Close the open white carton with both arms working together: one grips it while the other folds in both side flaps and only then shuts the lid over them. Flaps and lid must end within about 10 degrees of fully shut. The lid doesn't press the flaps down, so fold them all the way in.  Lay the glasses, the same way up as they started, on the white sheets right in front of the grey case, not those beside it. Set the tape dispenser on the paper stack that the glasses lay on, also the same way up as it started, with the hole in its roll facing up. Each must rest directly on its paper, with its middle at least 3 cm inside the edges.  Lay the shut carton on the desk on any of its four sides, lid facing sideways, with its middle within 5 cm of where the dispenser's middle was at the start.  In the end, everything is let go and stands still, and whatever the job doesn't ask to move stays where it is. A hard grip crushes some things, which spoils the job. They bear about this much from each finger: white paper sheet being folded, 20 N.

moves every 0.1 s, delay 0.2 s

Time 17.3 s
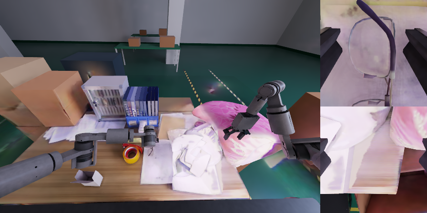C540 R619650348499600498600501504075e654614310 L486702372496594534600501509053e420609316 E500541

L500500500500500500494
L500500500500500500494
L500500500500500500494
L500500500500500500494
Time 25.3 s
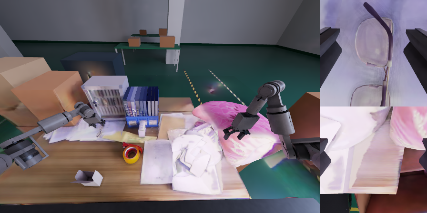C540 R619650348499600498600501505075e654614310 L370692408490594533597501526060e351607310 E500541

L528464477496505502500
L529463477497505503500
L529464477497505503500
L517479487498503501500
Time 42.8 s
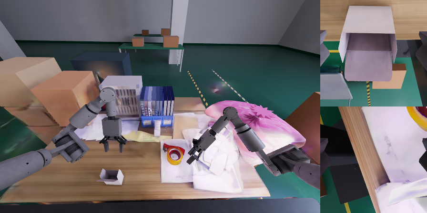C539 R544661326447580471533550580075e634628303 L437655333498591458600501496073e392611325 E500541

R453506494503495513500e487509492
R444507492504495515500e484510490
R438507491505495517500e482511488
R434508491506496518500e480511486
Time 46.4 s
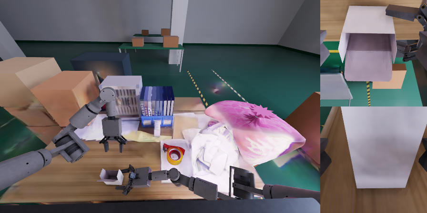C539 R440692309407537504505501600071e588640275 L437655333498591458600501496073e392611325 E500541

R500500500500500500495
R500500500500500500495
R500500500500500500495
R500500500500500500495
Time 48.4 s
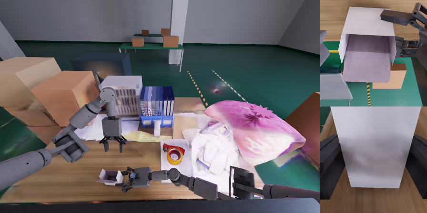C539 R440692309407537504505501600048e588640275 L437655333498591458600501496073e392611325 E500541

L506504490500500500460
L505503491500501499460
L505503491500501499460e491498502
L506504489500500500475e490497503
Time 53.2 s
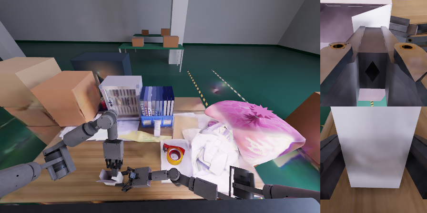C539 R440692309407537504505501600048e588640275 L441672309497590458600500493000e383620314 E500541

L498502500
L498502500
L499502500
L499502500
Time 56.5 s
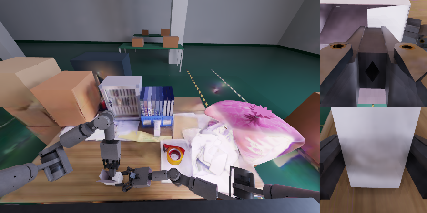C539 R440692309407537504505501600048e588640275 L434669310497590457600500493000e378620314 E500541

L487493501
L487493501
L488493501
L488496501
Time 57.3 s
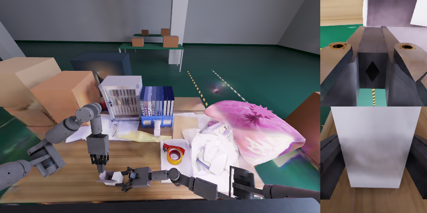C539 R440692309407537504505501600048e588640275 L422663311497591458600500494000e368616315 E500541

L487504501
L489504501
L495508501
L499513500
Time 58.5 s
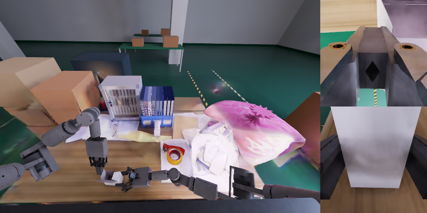C539 R440692309407537504505501600048e588640275 L421670311497591458600500492000e365618312 E500541

L506500499
L504502499
L504503500
L504503500
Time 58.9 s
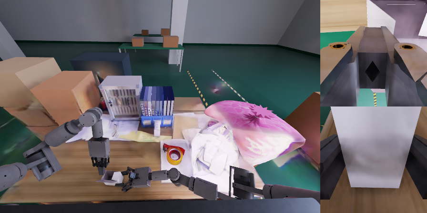C539 R440692309407537504505501600048e588640275 L423670311497591458600500492000e367618312 E500541

L504503500
L503503500
L503502499
L503502499
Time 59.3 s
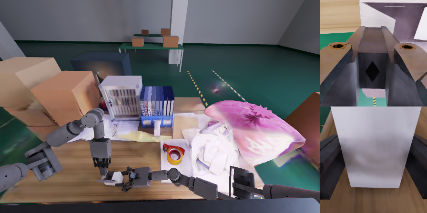C539 R440692309407537504505501600048e588640275 L425671311497591458600500493000e368618312 E500541

L502502500
L502502500
L502502500
L502502500
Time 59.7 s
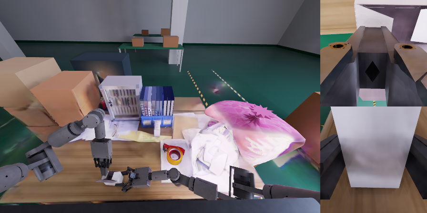C539 R440692309407537504505501600048e588640275 L426672311497591458600500493000e369619312 E500541

L501502500
L501502500
L501502500
L502502500
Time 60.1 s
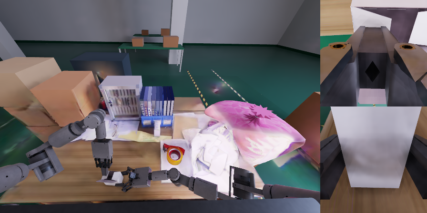C539 R440692309407537504505501600048e588640275 L426673311497591458600500493000e369619312 E500541

L502502500
L502502500
L501502500
hold
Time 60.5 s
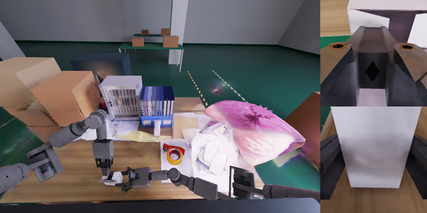C539 R440692309407537504505501600048e588640275 L427674311497591458600500493000e370619312 E500541

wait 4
L501501500
hold
L500501500
L500502500
hold
L500501500
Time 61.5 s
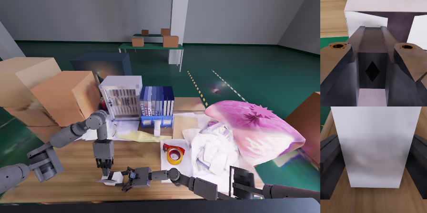C539 R440692309407537504505501600048e588640275 L427674311497591458600500493000e370619312 E500541

L500502500
hold
hold
L500501500
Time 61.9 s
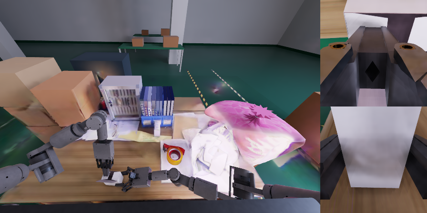C539 R440692309407537504505501600048e588640275 L427675311497591458600500493000e370619312 E500541

L500502500
L500502500
L500500500
hold
L500500500
L500499500
L500498500
hold
L501478496
L503458492
L504460488
L503469485500502500500
L502483484
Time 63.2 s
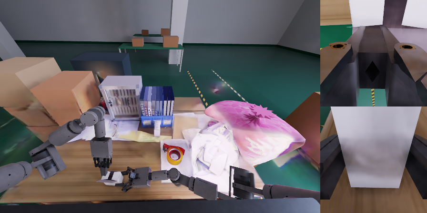C539 R440692309407537504505501600048e588640275 L428663308497591458600500494000e372618314 E500541

L502495486
L501500486e494499500
L500500486e493497501
L499500487
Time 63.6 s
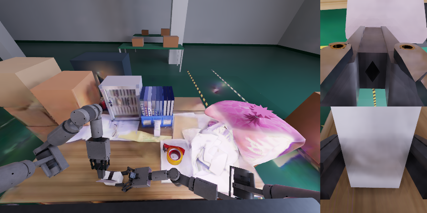C539 R440692309407537504505501600048e588640275 L429659301496590458600500492000e374618315 E500541

L500501486
L501501485
L501500489
L500506494
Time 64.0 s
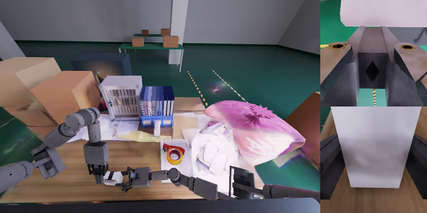C539 R440692309407537504505501600048e588640275 L429659297496591458600500492000e373618314 E500541

L500512496
L500510497
L501507503
L501507510
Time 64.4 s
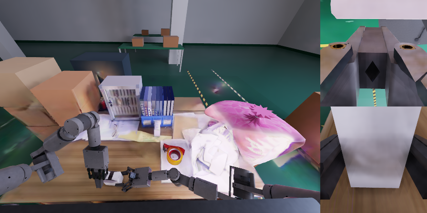C539 R440692309407537504505501600048e588640275 L430662293496591458600500492000e373620312 E500541

L501506510
L502503510
L502501513
L503500514
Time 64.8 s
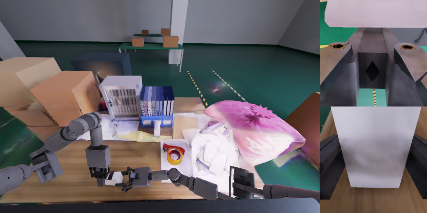C539 R440692309407537504505501600048e588640275 L430664296496590457600500492000e372620312 E500541

L503500513
L503501513
L502502514
L502502514
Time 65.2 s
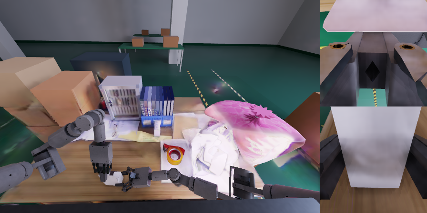C539 R440692309407537504505501600048e588640275 L431664302496590457600500491000e373618315 E500541

L502501510
L503503509
L503507511
L503507511
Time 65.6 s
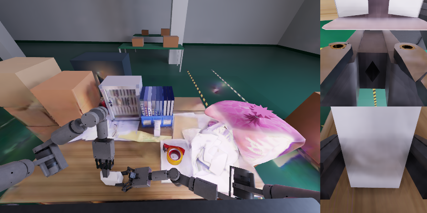C539 R440692309407537504505501600048e588640275 L432665307496590457600500492000e374617316 E500541

L503508510
L503509510
L502508508
L502508506
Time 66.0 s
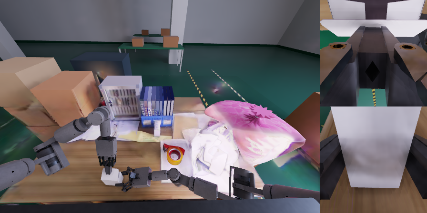C539 R440692309407537504505501600048e588640275 L433669312496590458600500492000e375616317 E500541

L501510505
L501509503
L500506501
L500504501
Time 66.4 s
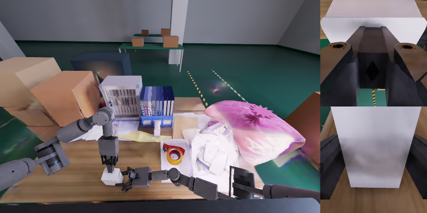C539 R440692309407537504505501600048e588640275 L433672314496591458600500492000e375616317 E500541

L500504501
L500502500
hold
L499482500
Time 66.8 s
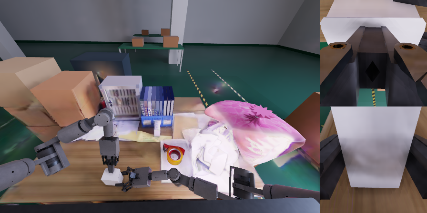C539 R440692309407537504505501600048e588640275 L434674315496591458600500492000e375616318 E500541

L498464502
L489461511500500500540
L480464518500500500540
L474464522501500500540
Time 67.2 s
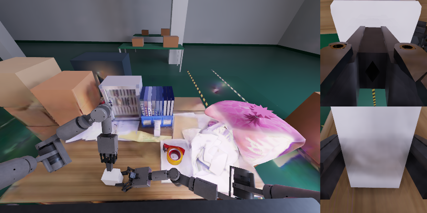C539 R440692309407537504505501600048e588640275 L432663316496590457600500491006e374612321 E500541

L473464523501500500540
L473464524500500500534
L473464524500500500523
L473464523500500500509e478466516
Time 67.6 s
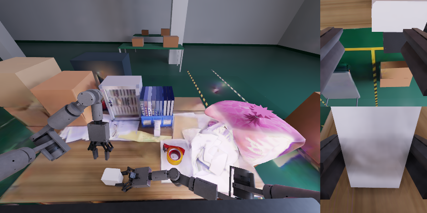C539 R440692309407537504505501600048e588640275 L420648325496591458600501492065e369603327 E500541

L473464523e475461516
L484478514
L495494505
L500500500
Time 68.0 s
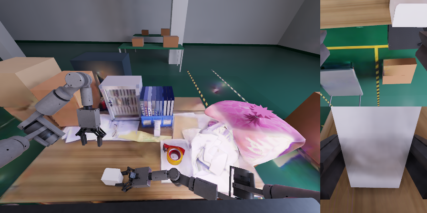C539 R440692309407537504505501600048e588640275 L410635334496591458600501492073e362592332 E500541

hold
hold
R500485500500500498500
R500470500500500497500
R501464503503500491500
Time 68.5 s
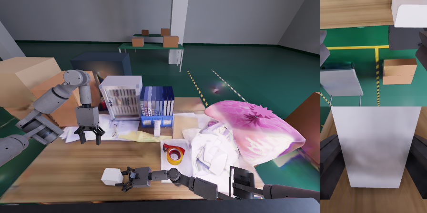C539 R440690309408538504506504600048e588639277 L410635333496591458600501492073e362591333 E500541

R502465502501502485500
R503462505501504481500
R503461507501504480500
R501461504501503481500e457478527
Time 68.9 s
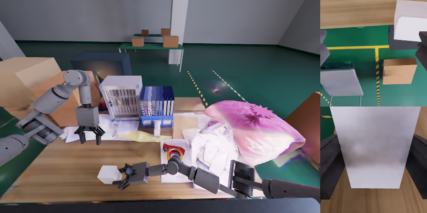C539 R441675309416554505509504600048e585637283 L410635333496591458600501492073e362591333 E500541

R500461501499503482500e455470538
R499459502500502483500
R500460501500502483500
R499475500500501490500e470471522
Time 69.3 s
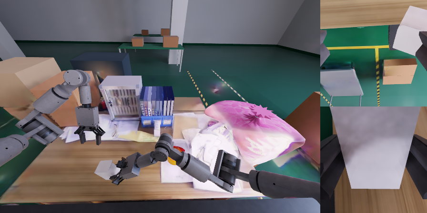C539 R441659310434575508514502599048e568627291 L410635333496591458600501492073e362591333 E500541

R498491499e493489513
hold
hold
hold
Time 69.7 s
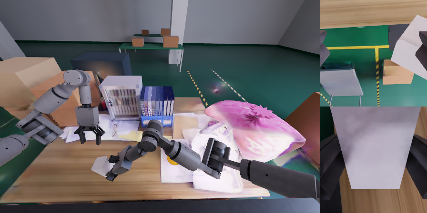C539 R440652310441580509515500599048e558618297 L410635333496591458600501492073e362591333 E500541

hold
R500501501499501500500e501500500
R502502504498503500500e501500501
R504503508496506499500e501499502
R506505512493510499500e501498504
R507506516491513499500e501498505
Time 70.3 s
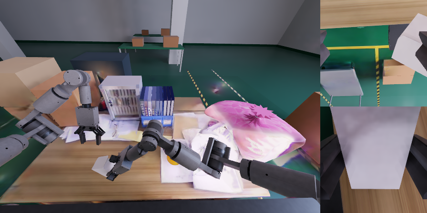C539 R441653311442581508519504598048e558618298 L410635333496591458600501492073e362591333 E500541

R509508518490515498500e501497506
R511509520488517498500e501496507
R513509523487520498500e502496507
R515509524486522498500e501495508
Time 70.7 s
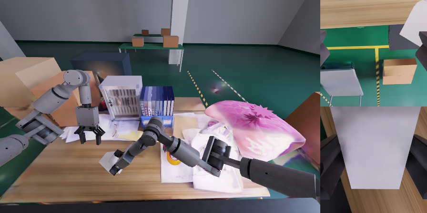C539 R445657318446584508541518589048e558617300 L410635333496591458600501492073e362591333 E500541

R516509524485523497500e501495509
R517510525484525497500e501494510
R518509525484527498500e502494510
R519509524483528497500e502494510
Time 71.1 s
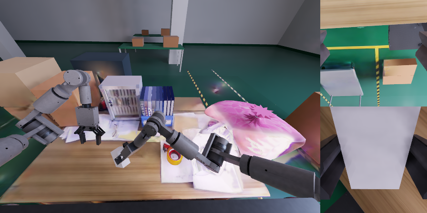C539 R451661328452588506570533563048e559615303 L410635333496591458600501492073e362591333 E500541

R519509523483528497500e501493511
R519507522483528497500e502493511
R520507521483529497500e503493511
R519505519483529497500e503493511
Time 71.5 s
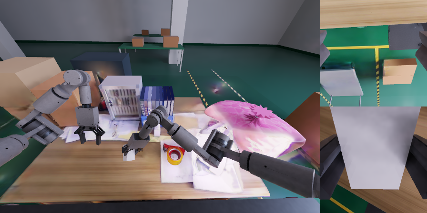C539 R459665338459591502590540518048e560613308 L410635333496591458600501492073e362591333 E500541

R519505517484528497500e503493510
R518504515484527497500e503493510
R517503513484527497500e503493510
R516502511485526497500e502493509
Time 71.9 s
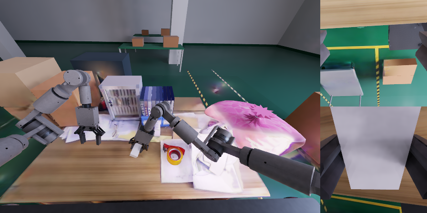C539 R467667345463593496589534469048e561610312 L410635333496591458600501492073e362591333 E500541

R515502510486524496500e502493508
R514501508487522496500e502493508
R512500507488520497500e503494507
R511500506489518497500e503495506
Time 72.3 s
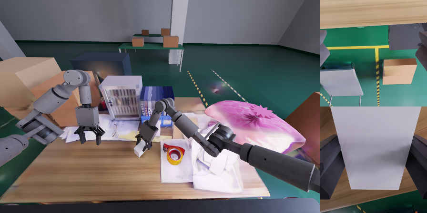C539 R473668349465593490574520436048e561607315 L410635333496591458600501492073e362591333 E500541

R509499504491516497500e502496506
R507499503492514498500e502497504
R506500502494511498500e502497503
R504500501495508498500e501497503
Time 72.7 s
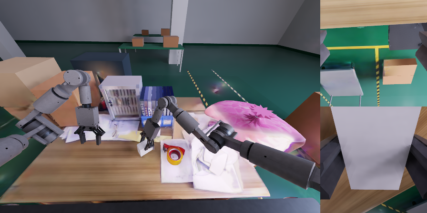C539 R477668351466593484553505415048e562605318 L410635333496591458600501492073e362591333 E500541

R502499501497504500500e500498502
Re500500500
hold
hold
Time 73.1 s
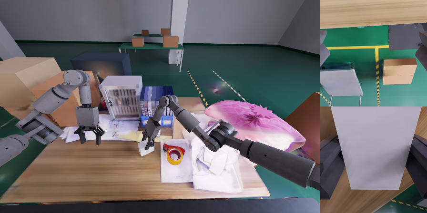C539 R479667352466592482547500412048e562604319 L410635333496591458600501492073e362591333 E500541

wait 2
R499513500e500502499
R499537500e503507496
R501542499e504508496
R501522499e502504498
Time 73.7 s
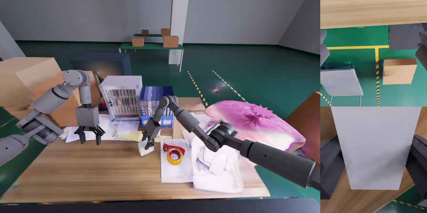C539 R478674353466592483547501412048e563605319 L410635333496591458600501492073e362591333 E500541

R500505500
hold
hold
hold
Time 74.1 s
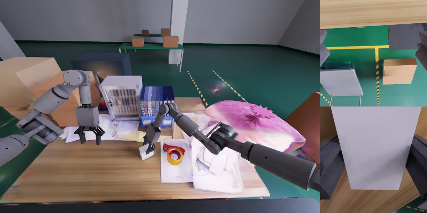C539 R479681351466592482547499412048e564607317 L410635333496591458600501492073e362591333 E500541

R500501500
R500502501
hold
R500501500
R500502500
hold
R500502500
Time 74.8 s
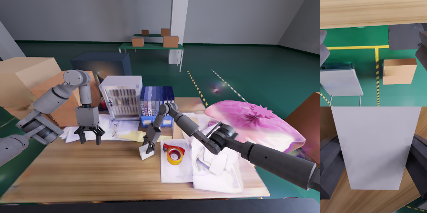C539 R479681352466592482547500412048e564607317 L410635333496591458600501492073e362591333 E500541

R500502500
R500502500
R500502500
R500503499
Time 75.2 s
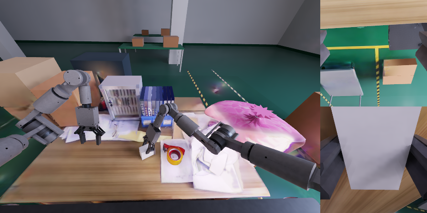C539 R479682352466592482547500412048e564607317 L410635333496591458600501492073e362591333 E500541

hold
R500502500
R500502500
hold
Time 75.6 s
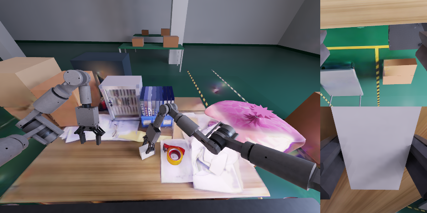C539 R479682352466592482547500411048e564607317 L410635333496591458600501492073e362591333 E500541

R500502500
R500502500
R500502500
R500502500
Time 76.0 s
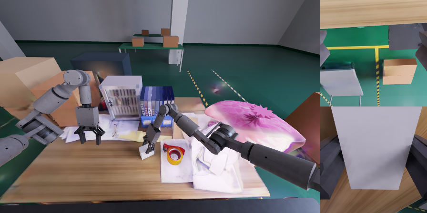C539 R478682353466592482546500411048e564607317 L410635333496591458600501492073e362591333 E500541

R500500500
R500500500
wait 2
R500500500500500500517
R500500500500500500517
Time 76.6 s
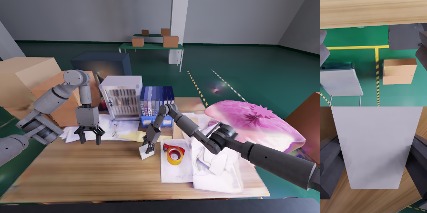C539 R478682353466592482546500411048e564607317 L410635333496591458600501492073e362591333 E500541

R500501500500500500513
hold
hold
hold
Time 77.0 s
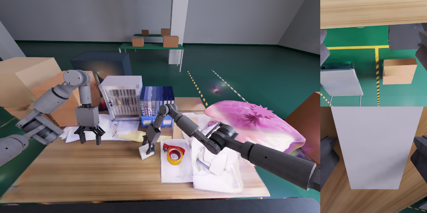C539 R478683353466592482546500411063e564607318 L410635333496591458600501492073e362591333 E500541

hold
R500478500
R500457500
R500450501500500500510
R500450500500500500510
R500471500500500500508
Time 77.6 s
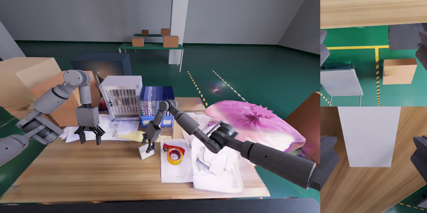C539 R479670351466592482546499411065e563605319 L410635333496591458600501492073e362591333 E500541

R500492501
hold
hold
hold
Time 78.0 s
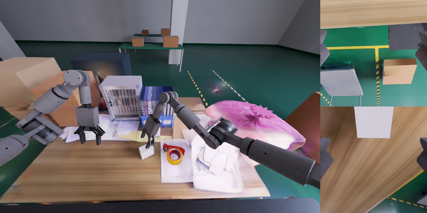C539 R478662352466592482547500412072e562602321 L410635333496591458600501492073e362591333 E500541

hold
hold
hold
hold
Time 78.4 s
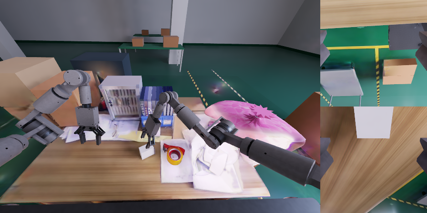C539 R478662352466592482547500411072e562602321 L410635333496591458600501492073e362591333 E500541

hold
hold
hold
hold
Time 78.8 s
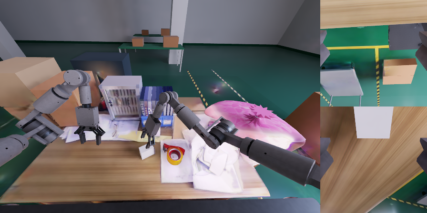C539 R478662352466592482547500411072e562602321 L410635333496591458600501492073e362591333 E500541

hold
hold
hold
